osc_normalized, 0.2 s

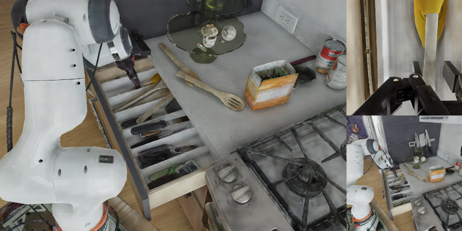R 536 363 -113, 20 -16 -97, -42 -91 7, 32. Camera -99 -367 762, 51 42 -75, 65 -76 1

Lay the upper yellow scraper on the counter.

[0.012, -0.013, -0.050, 0.000, 0.000, 0.000, 0.28]
